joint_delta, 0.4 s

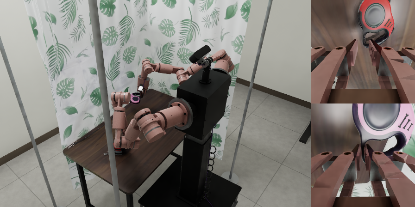R joints -33 109 -117 56 6 -102 126, 545 -181 142, 23 -9 -97, 95 23 20, 7. L joints -120 -96 117 -117 -33 130 -145, 348 233 129, -4 -18 -98, 98 -19 -1, 22. Camera -590 1210 1295, 48 -67 -56, -81 -58 0

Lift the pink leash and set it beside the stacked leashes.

R514483274564609417635493 L500500500500500500500502
